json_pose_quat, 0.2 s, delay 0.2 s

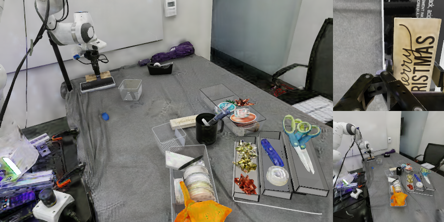R 393 515 64, 0 0 -100, 10 99 0, 52. Camera 251 -734 618, 33 75 -57, 90 -44 -7
{"arm": {"position": [0.393, 0.515, 0.064], "rotation": [0.001, -0.050, -0.999, 0.001], "gripper": 0.052}}

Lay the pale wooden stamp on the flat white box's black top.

{"arm": {"position": [0.401, 0.520, 0.034], "rotation": [0.002, -0.054, -0.999, 0.001], "gripper": 0.012}}
